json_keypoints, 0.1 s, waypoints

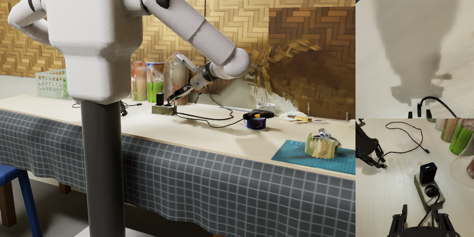R 443 -45 90, 19 80 -57, 97 -24 0, 47. L 357 174 29, 39 -31 -87, 57 82 -3, 27. Camera -920 -738 408, 87 43 -26, 44 -90 0
{"right": {"points": [419.4, -140.4, 158.7, 410.2, -36.7, 90.3, 475.1, -52.6, 90.1]}, "left": {"points": [310.1, 210.4, 133.1, 370.3, 192.8, 28.2, 343.4, 154.5, 29.6]}}

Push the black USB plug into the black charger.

{"right": {"points": [418.8, -140.1, 158.7, 409.5, -36.4, 90.0, 475.6, -52.7, 90.2]}, "left": {"points": [313.8, 208.8, 124.4, 373.2, 189.3, 19.4, 346.3, 151.7, 21.4]}}
